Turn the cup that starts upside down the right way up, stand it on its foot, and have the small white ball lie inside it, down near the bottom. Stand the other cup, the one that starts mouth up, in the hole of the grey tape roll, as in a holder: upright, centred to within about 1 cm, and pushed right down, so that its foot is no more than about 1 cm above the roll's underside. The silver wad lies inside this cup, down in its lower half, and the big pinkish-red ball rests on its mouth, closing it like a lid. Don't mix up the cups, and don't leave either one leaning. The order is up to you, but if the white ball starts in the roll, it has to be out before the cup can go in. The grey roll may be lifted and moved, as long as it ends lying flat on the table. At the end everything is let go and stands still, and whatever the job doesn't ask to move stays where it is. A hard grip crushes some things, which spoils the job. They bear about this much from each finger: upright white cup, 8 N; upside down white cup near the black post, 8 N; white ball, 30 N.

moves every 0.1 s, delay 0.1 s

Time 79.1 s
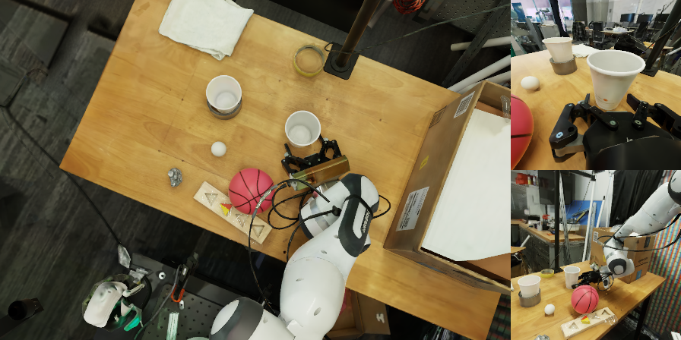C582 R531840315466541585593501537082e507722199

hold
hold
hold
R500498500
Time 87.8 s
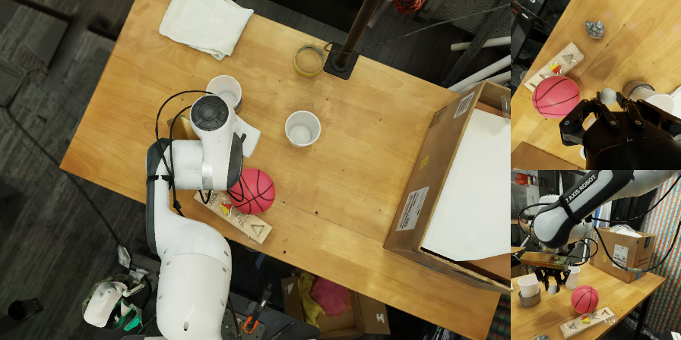C582 R484819306503600502468499595039e473706195

R548451509498503503500
R548469510498503504500
R545482511497503504500
R530490510497501505500
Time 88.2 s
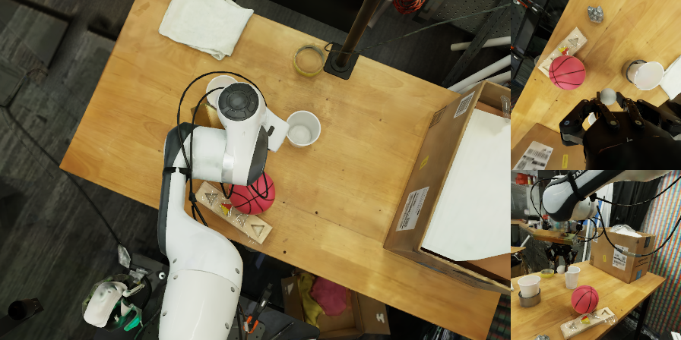C582 R500805308504600502473499596039e474705192

R531495512497501505500
R534498513497501504500
R539499514498501504500
R534498512498500503500
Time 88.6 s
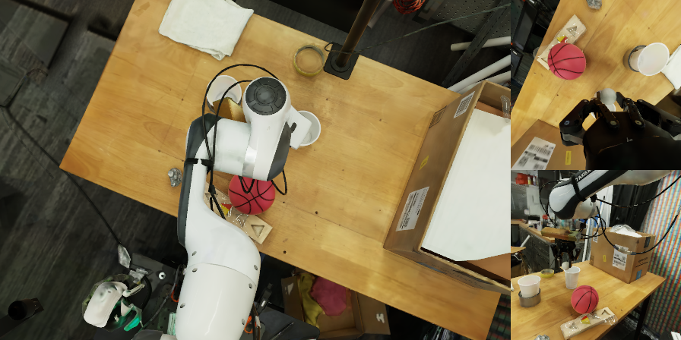C582 R511805310503600502478499597039e479707196

R531501511497500503500
R526502510497499503500
R523502510497499503500
R521501509498499503500
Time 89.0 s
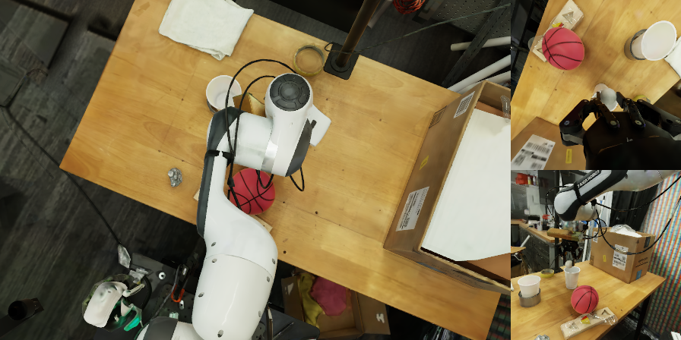C582 R519807312502600502480499598039e482709199

R519500507498498502500
R516499506498498502500
R514498505498498502500
R512497505498498502500
